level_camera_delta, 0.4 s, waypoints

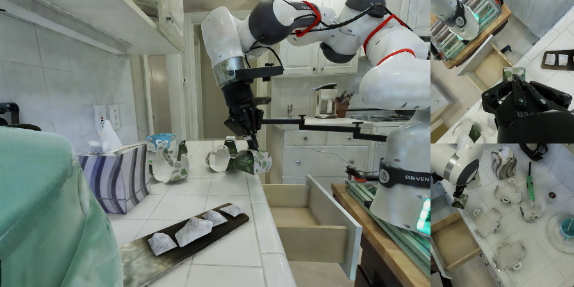R 96 121 535, 28 95 -15, -76 13 -64, 3. Camera 450, -1 21 98, 100 2 0

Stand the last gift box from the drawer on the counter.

R441510483507482493497
